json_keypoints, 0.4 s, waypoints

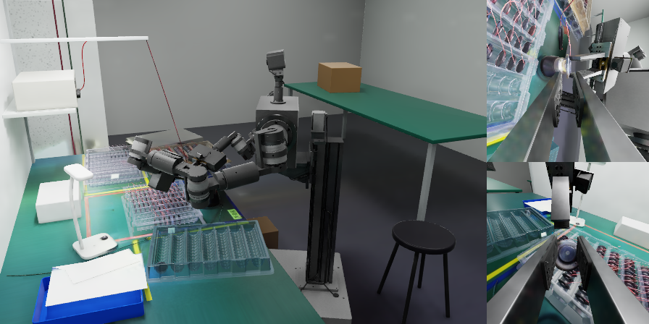R 439 144 183, 51 79 -34, 86 -49 14, 21. L 459 199 192, -35 -80 -48, -36 -36 86, 11. Base. Camera 20 1835 865, 10 -93 -34, -99 -11 0
{"right": {"points": [377.9, 48.7, 223.9, 421.5, 153.6, 180.2, 456.6, 133.4, 185.9]}, "left": {"points": [501.2, 295.4, 249.3, 453.2, 193.6, 204.9, 464.3, 204.6, 178.3]}, "base": [0.0, 0.0, 0.000]}

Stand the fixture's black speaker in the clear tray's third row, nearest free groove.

{"right": {"points": [374.4, 56.6, 222.6, 420.6, 161.7, 183.6, 450.5, 144.9, 189.3]}, "left": {"points": [501.3, 295.4, 249.4, 453.4, 193.8, 204.4, 464.1, 204.5, 178.8]}}
